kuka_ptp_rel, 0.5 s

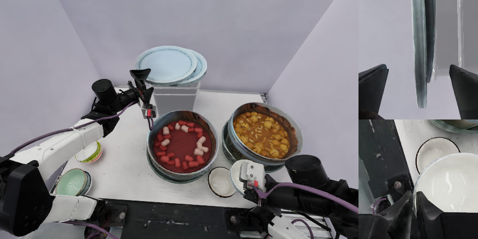R joints 35 36 62 -82 -22 -29, 59 -206 233, 22 61 -77, 94 -33 1, 3. L joints -12 86 58 28 39 89, 445 125 332, 62 -79 -1, -1 0 -100, 84. Camera -12 0 711, 58 1 -81, 3 -100 1

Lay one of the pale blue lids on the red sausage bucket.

R: PTP_REL {A1 14.96, A2 -0.05, A3 -14.18, A4 17.94, A5 9.01, A6 12.95}
R: GRIP(0.0)
L: PTP_REL {A1 -0.27, A2 -0.20, A3 -0.01, A4 -0.63, A5 -0.70, A6 -0.12}
L: GRIP(30.0)
